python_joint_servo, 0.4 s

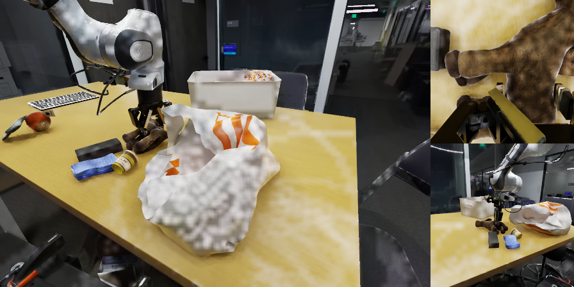R joints 31 22 -17 -119 21 143 110, 584 171 43, 5 13 -99, 94 -35 0, 56. Camera 70 -296 333, 81 37 -46, 41 -91 -1
arm.servo_j([0.540, 0.390, -0.291, -2.069, 0.359, 2.496, 1.923])
arm.gripper.move(0.056)

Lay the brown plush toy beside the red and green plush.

arm.servo_j([0.587, 0.277, -0.319, -2.022, 0.268, 2.353, 2.031])
arm.gripper.move(0.016)
